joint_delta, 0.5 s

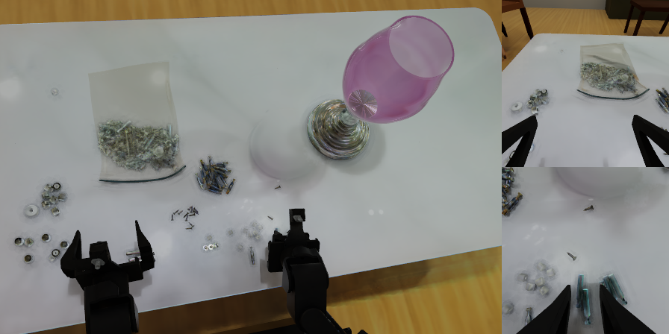R joints -7 6 34 -104 6 -39 76, 398 -114 36, 59 -8 -81, -11 -99 2, 29. L joints -2 -4 3 112 6 1 -42, 446 234 124, 93 1 -36, 2 -100 2, 99. Camera 306 137 920, 27 -22 -94, -18 -97 18

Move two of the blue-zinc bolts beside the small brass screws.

R514493492511484507477501 L500500500500500500500499
